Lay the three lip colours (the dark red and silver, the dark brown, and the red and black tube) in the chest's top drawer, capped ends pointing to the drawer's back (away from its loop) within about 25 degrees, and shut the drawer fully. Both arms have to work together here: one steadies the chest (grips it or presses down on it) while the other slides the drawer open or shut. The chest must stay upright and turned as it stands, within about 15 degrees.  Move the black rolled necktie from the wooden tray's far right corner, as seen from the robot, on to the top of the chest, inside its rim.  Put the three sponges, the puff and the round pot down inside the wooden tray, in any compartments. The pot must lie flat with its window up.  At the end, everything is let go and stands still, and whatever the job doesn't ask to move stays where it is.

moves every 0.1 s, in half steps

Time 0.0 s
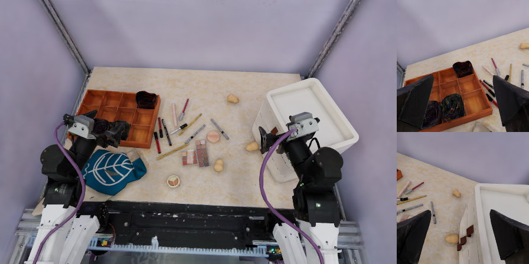C560 R562640341472500596594481527090 L434649352537489592592515465089

R507502515500506496465
R512506532498512490465
R502528567482514484474
R493544597469516479500
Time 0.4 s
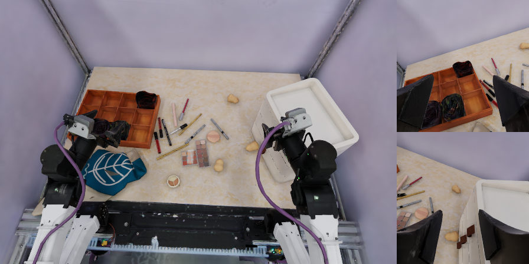C560 R561644344474506596594480527055 L434649352537489592592515465089

R484534630461516471500
R483506648458516466500
R484486656461514461500
R484482656462508458500
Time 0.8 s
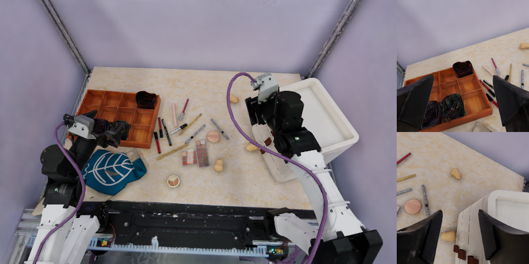C560 R555655371480541589591474532055 L434649352537489592592515465089

R486504644460502454500
R486526635459496453500
R487568618456488452500
R488598600456484452500
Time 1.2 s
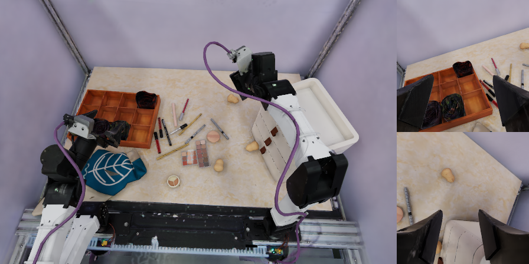C560 R551660393488560579585465539055 L434649352537489592592515465089

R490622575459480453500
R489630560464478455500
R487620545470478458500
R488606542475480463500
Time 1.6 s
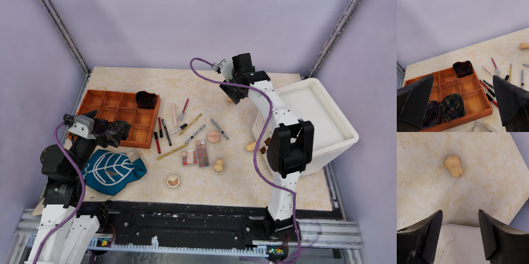C560 R549688405496581559571460558055 L434649352537489592592515465089

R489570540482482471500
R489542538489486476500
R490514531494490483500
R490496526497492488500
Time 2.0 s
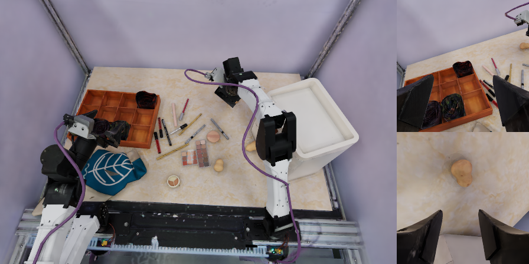C560 R547700410501586551563459566055 L434649352537489592592515465089

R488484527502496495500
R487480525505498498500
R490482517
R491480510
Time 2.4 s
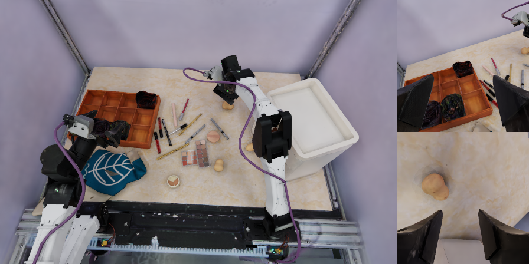C560 R546701413501586552562459567055 L434649352537489592592515465089

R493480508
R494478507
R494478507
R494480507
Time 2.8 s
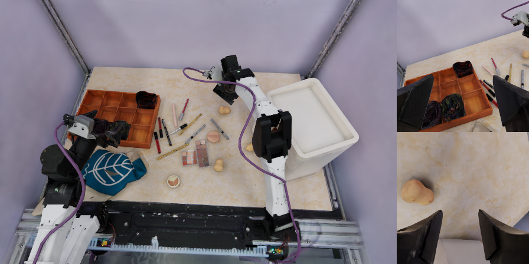C560 R546700414501585552562459567055 L434649352537489592592515465089

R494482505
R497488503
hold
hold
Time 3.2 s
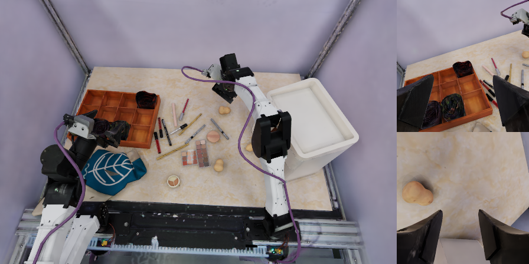C560 R545698414501585553561457567055 L434649352537489592592515465089

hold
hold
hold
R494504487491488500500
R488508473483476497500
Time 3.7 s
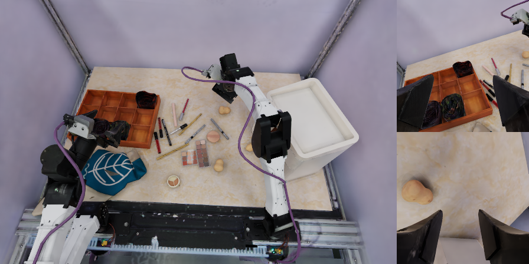C560 R545698414502585552559457568055 L434649352537489592592515465089

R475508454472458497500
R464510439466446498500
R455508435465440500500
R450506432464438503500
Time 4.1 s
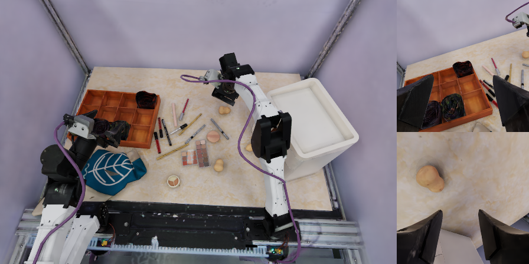C560 R543698408495591541542465583055 L434649352537489592592515465089

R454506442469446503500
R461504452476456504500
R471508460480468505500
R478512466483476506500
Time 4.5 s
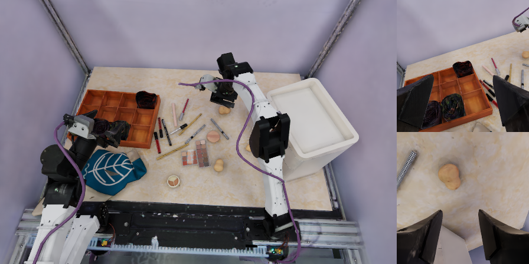C560 R539697403488594531525473593055 L434649352537489592592515465089

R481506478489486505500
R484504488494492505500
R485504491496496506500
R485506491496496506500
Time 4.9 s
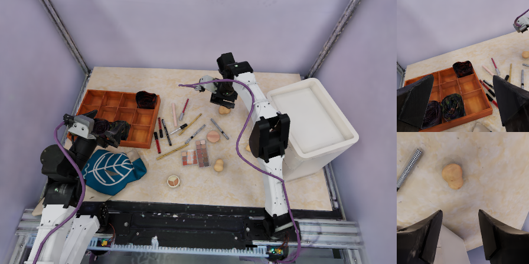C560 R539697402488595530523474594055 L434649352537489592592515465089

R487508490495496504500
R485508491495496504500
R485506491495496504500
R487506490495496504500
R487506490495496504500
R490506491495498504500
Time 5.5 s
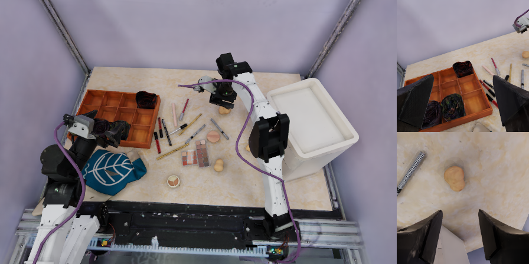C560 R537697402486595529522475594055 L434649352537489592592515465089

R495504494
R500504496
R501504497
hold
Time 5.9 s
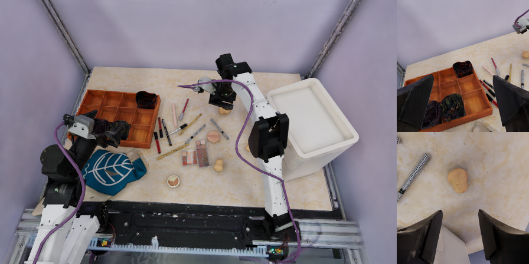C560 R537698401485595527521477595055 L434649352537489592592515465089

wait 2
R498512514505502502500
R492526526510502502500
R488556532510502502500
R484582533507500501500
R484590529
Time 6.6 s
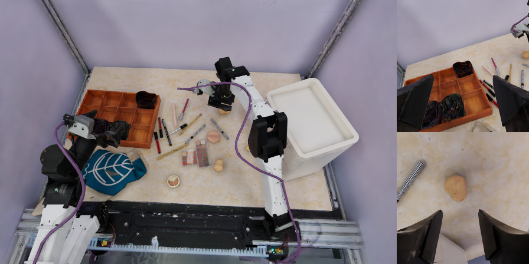C560 R536704404484595529521475594055 L434649352537489592592515465089

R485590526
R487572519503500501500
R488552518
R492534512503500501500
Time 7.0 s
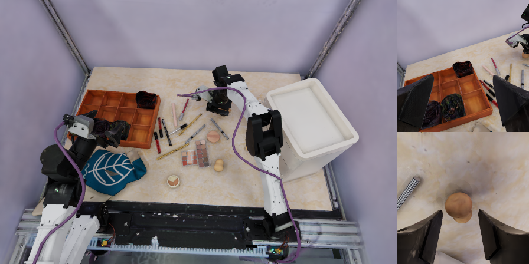C560 R534715405485595527521476595055 L434649352537489592592515465089

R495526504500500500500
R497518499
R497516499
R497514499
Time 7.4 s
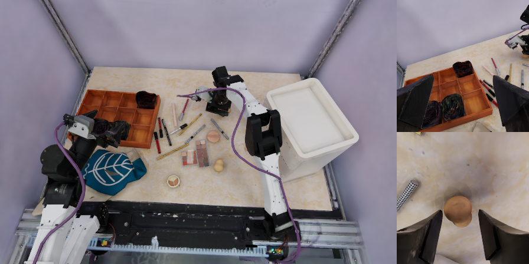C560 R534717406485595527521476595055 L434649352537489592592515465089

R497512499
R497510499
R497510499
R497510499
